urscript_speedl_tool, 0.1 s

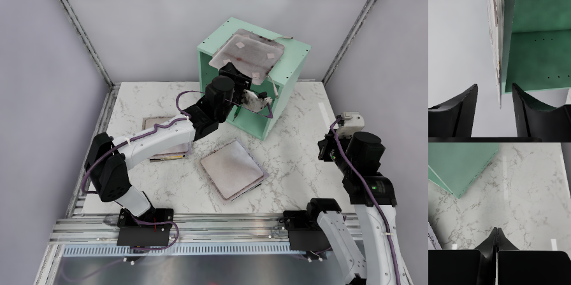R 357 615 368, 0 43 90, 100 1 0, 0. L 54 477 551, 42 9 90, -5 100 -8, 43. Camera 838, 0 86 51, 100 0 0

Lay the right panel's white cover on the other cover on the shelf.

speedl(in_tool([0.000, 0.000, 0.000, 0.00, 0.00, 0.00]), a=5) # right
rq_move(255) # right
speedl(in_tool([-0.014, -0.031, -0.049, -0.09, -0.08, -0.64]), a=5) # left
rq_move(128) # left
